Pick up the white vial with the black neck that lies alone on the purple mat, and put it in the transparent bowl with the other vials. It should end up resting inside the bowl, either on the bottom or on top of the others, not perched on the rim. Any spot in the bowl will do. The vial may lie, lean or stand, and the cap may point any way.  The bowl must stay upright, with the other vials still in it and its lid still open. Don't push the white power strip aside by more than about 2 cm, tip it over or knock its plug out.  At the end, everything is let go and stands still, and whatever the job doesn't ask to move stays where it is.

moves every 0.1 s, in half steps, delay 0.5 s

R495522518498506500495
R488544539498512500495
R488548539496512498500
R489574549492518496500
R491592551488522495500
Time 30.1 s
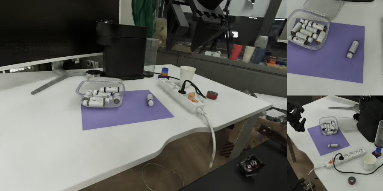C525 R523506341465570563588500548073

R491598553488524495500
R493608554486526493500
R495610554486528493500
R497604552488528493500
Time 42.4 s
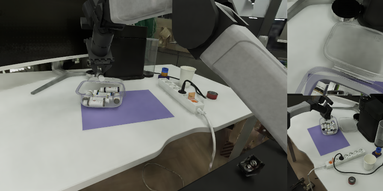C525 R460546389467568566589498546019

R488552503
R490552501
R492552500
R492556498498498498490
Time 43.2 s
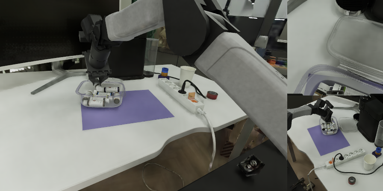C525 R458553390466566567588499547019

R494540498
R496540496498498498490
R496540496
R496540496498498498504
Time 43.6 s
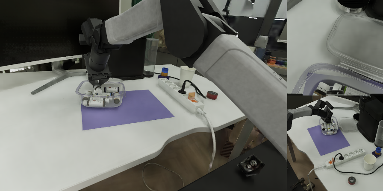C525 R458556391466566567588498547019

R498538496
R498528494
R496510496
R496498498500498500490
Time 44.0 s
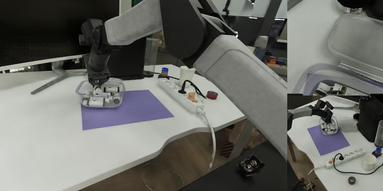C525 R458556391466566567588499547019

hold
R498500498500498500504
hold
R498498500500500500525
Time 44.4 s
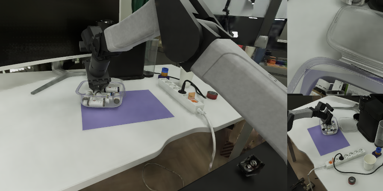C525 R458561391466567566588498547019

R500500500500500500524
R500500500500500500518
hold
hold
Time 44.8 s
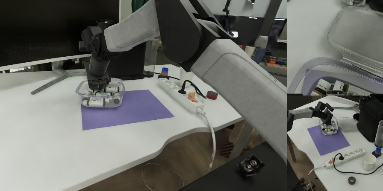C525 R457561390465567566588498548019

hold
R502456500504500502500
R504414496506500504500
R511374485512500505500
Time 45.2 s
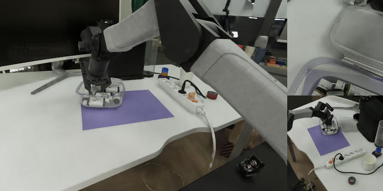C525 R457561390465567566588498548044

R517332473517502509500
R513336477517502511500
R502352494517502513500
R515356479519502511500
R535364454517504509500
R536384458514504505500
R517386483517504509500
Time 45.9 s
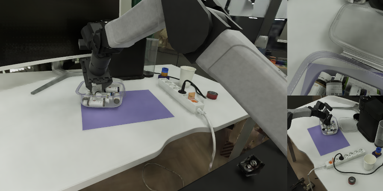C525 R459554386464567566587498549044

R502400508519506511500
R509426510514506507500
R512436507510508505500
R512436507510506505500
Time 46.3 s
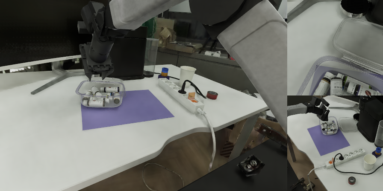C525 R462544380463565566586498550044

R510440505510506505500
R508448504508504506500
R508468504504504504500
R504496502
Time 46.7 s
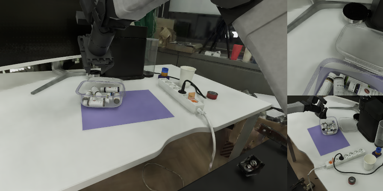C525 R461539380461562568586499551044

R502518500
R502524498
R502524498
R500522500
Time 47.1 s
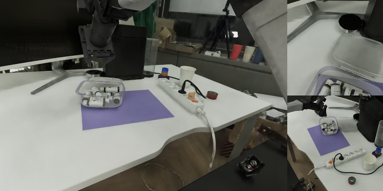C525 R462529381460556573587499549044

R498518500
R498516500
R498514500
R498514500
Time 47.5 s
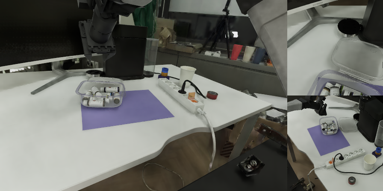C525 R462528381461556573588499548044

R498514500
R498514500
R498512500
R498508500
hold
R498496500
R498494500
R498494500
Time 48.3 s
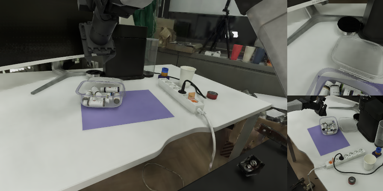C525 R462530381461557572588499548044

R498494500
R500494500
R500494500
R498494500
R498494500
R498494500
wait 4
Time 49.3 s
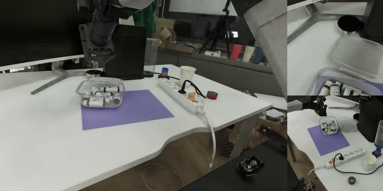C525 R462531381461557572588499548044

done
